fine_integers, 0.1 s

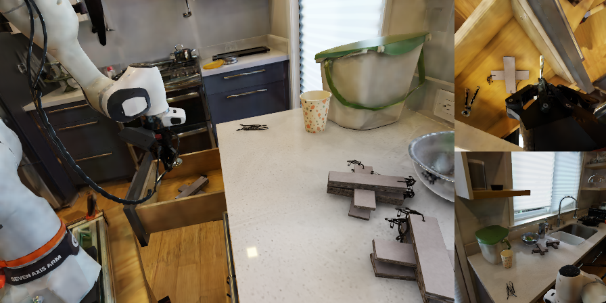R 326 236 -60, -5 11 -99, -44 89 12, 7. Camera 241 -516 369, 33 80 -49, 87 -46 -17
32554,23635,-5995,7082,-30323,-1874,672

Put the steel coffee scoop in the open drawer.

32622,24530,-9955,7371,-30194,-2031,17
